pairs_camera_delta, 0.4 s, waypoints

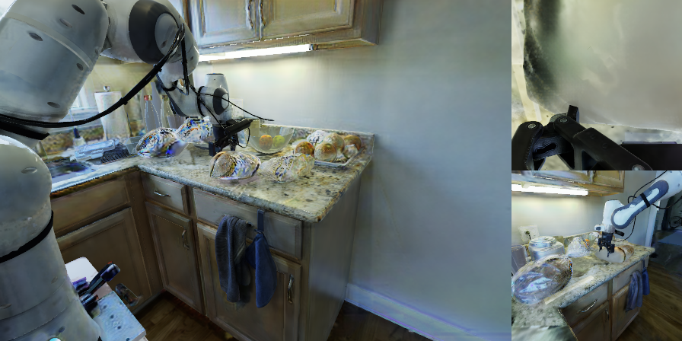R -126 -46 1059, 6 86 50, -62 42 -66, 88. Camera 367, -4 -93 -35

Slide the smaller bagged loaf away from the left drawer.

position x=+34 y=+15 z=-56 rotation rx=-4.8 ry=-0.3 rz=+0.5 grip=-1
